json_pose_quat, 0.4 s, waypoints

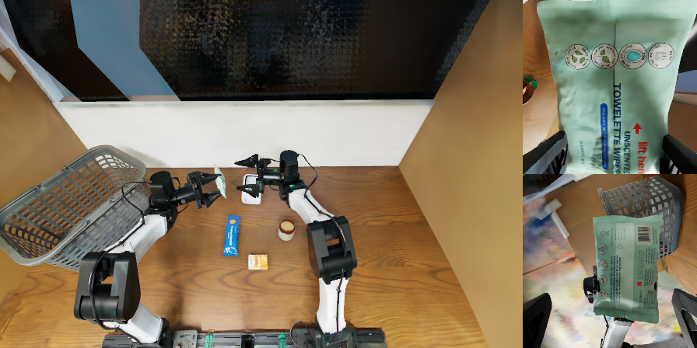R 460 21 301, 11 99 -5, -35 -1 -94, 96. L 430 92 290, 44 -89 -10, 34 7 94, 65. Camera -49 -47 916, 64 -1 -77, -2 -100 0
{"right": {"position": [0.460, 0.021, 0.301], "rotation": [0.683, -0.707, 0.166, 0.082], "gripper": 0.096}, "left": {"position": [0.430, 0.092, 0.290], "rotation": [0.670, 0.682, 0.290, 0.039], "gripper": 0.065}}

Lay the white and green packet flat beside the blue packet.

{"right": {"position": [0.458, 0.015, 0.308], "rotation": [0.684, -0.706, 0.159, 0.095], "gripper": 0.097}, "left": {"position": [0.418, 0.082, 0.318], "rotation": [0.688, 0.673, 0.268, 0.029], "gripper": 0.054}}
